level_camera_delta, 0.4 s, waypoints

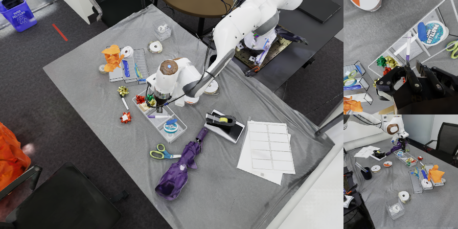R -70 1011 541, -17 98 1, -3 0 -100, 25. Camera 1129, 0 89 45, 100 0 0

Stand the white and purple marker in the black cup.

R499573499502498499499
